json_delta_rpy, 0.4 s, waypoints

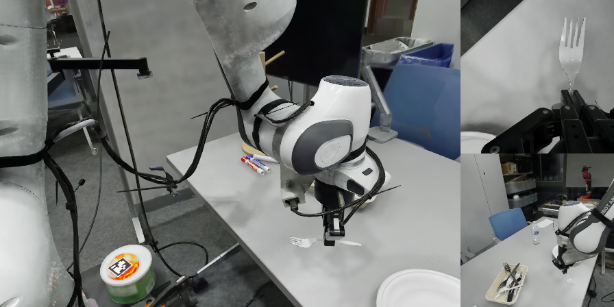R 503 -2 78, 3 1 -100, 64 77 2, 7. Camera 88 -323 579, 44 75 -49, 84 -54 -7

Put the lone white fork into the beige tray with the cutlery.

{"arm": {"position": {"x": 136.9, "y": 104.9, "z": 62.8}, "rotation": {"roll": 3.2, "pitch": -4.2, "yaw": -14.6}, "grip": 0.00}}
